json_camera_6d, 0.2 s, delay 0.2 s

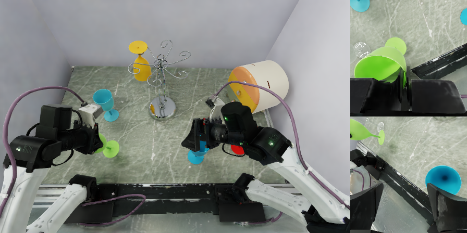R 65 79 651, -70 -7 71, 71 -13 69, 86. L -267 93 663, 33 -5 94, 92 26 -30, 6. Camera 854, 4 -52 -86
{"right": {"position": [0.065, 0.079, 0.651], "rotation": [-0.047, -0.989, -0.140, 0.711, -0.132, 0.691], "gripper": 0.086}, "left": {"position": [-0.267, 0.093, 0.663], "rotation": [0.233, -0.963, -0.135, 0.916, 0.264, -0.302], "gripper": 0.006}}

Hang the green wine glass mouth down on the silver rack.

{"right": {"position": [0.057, 0.073, 0.651], "rotation": [0.187, -0.980, -0.063, 0.640, 0.073, 0.765], "gripper": 0.087}, "left": {"position": [-0.209, 0.052, 0.670], "rotation": [0.156, -0.906, -0.394, 0.877, 0.311, -0.367], "gripper": 0.000}}
